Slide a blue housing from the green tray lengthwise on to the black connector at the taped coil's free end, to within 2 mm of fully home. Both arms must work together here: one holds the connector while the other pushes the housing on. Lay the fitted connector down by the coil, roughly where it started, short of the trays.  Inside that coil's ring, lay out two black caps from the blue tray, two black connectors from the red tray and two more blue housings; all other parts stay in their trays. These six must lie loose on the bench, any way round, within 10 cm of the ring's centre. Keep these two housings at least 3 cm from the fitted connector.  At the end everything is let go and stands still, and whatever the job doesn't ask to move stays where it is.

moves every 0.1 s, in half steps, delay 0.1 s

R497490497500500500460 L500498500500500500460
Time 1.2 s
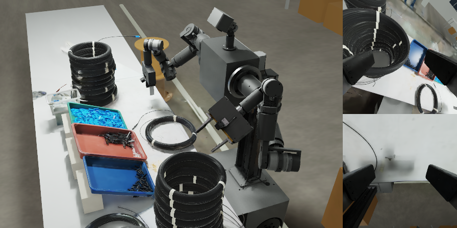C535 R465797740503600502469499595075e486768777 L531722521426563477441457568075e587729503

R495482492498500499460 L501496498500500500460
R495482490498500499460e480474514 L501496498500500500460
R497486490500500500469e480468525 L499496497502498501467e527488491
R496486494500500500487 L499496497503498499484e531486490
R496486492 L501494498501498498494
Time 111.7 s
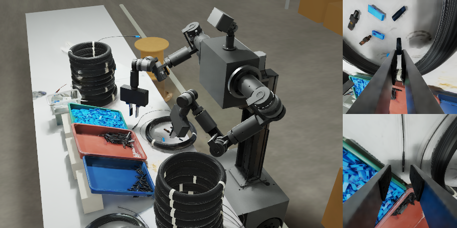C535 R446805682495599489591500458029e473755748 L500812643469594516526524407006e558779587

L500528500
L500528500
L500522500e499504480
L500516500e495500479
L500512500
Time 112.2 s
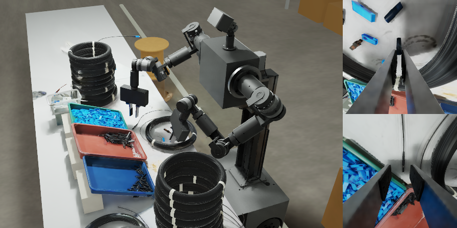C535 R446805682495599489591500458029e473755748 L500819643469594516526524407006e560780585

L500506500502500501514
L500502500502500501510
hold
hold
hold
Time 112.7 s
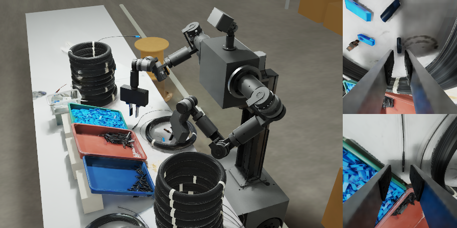C535 R446805682495599489591500458029e473755748 L500819643469594516526524407016e557778585

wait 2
L500460500
L500420500
L497404501500500500512
L498406499500500500512e443450509
L500446500e464468499
L498488499
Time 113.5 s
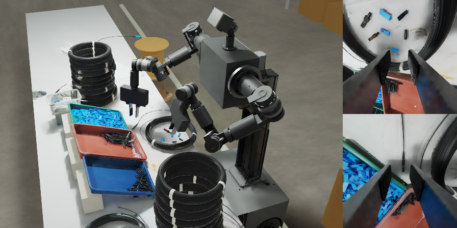C535 R446805682495599489591500458029e473755748 L500800643469594517526525407027e551773586

hold
hold
L499500502501496498500e499500502
L494502504508486495500e500500504
L486504508517472489500e504502506
L481506510524458481500e507502511
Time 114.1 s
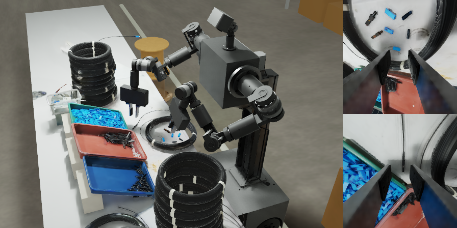C535 R446805682495599489591500458029e473755748 L499801644471594519538529412027e550772587

L477510511530450477500e508504512
L476514512533444474500e511506511
L477518511533438470500e510504512
L477522511535434464500e510504514
L479524511536436462500e510504512
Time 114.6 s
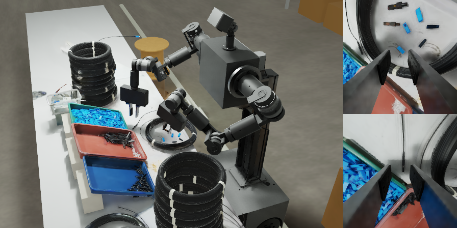C535 R446805682495599489591500458029e473755748 L492804646482592535584533457027e552773590

L483524511531440462500e510504512
L488526510528442464500e510504512
L489526511525450467500e509504510
L493522508519460471500e505500508
L495518507514470475500e502498507
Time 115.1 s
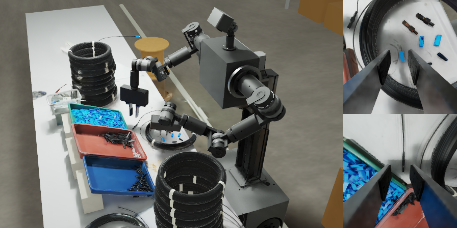C535 R446805682495599489591500458029e473755748 L488811649489586550599507511027e555774593

L498510506507482486500e500498504
L499504502504494495500e501500503
hold
hold
hold
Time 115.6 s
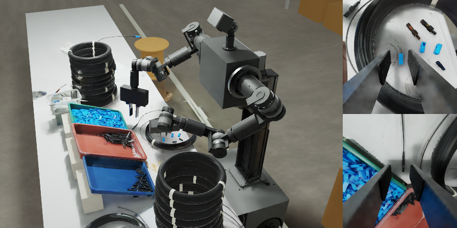C535 R446805682495599489591500458029e473755748 L488812649490584553598500518027e556774593

hold
L501510503e506504502
L506528502500498500500e515512501
L508534501e517514500
L504516501e508506501
L502504501
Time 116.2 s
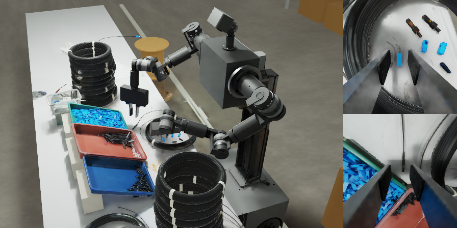C535 R446805682495599489591500458029e473755748 L489816650490584553598500519027e558776594

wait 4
L500502500
L498504499500498500500
L498504499
Le491500478
L500504500e489500472
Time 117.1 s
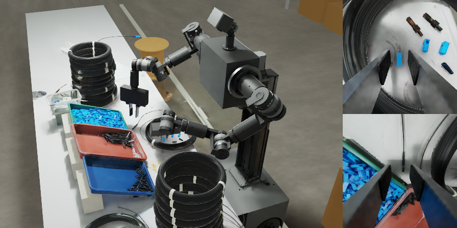C535 R446805682495599489591500458029e473755748 L489818650490584553598500520027e558776593

L499504497
L500504500
hold
L500504500e491498484
L498504499e491498479
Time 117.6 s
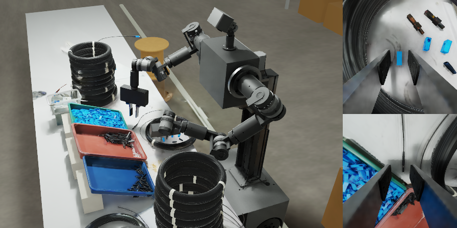C535 R446805682495599489591500458029e473755748 L489819650490584553598500520027e557777590

L499504497
L500504500
L500504500
L500504500
L500506500e492498482
